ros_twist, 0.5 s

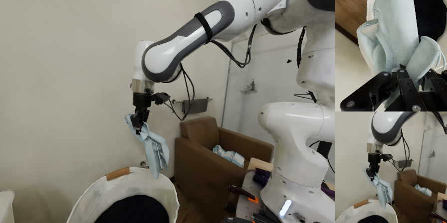R 503 280 254, 11 5 -99, -50 86 -2, 18. Camera 111 537 446, 65 -73 -22, -74 -67 1

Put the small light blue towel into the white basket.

twist: {linear: {x: -0.050, y: 0.095, z: -0.187}, angular: {x: -0.02, y: 0.10, z: 0.11}}
gripper: {position: 0.000}
